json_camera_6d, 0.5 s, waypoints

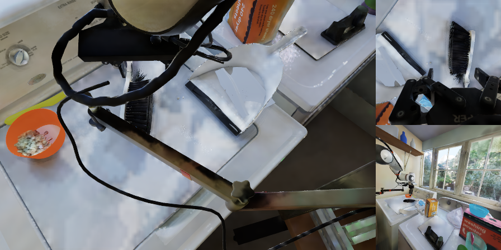R -87 -106 505, 1 46 89, -100 1 0, 83. Camera 533, 0 -46 -89
{"arm": {"position": [-0.087, -0.106, 0.505], "rotation": [0.008, 0.888, -0.459, -1.000, 0.010, 0.001], "gripper": 0.083}}

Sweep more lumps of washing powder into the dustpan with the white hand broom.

{"arm": {"position": [-0.121, -0.068, 0.574], "rotation": [-0.009, 0.890, -0.456, -1.000, -0.011, -0.001], "gripper": 0.084}}
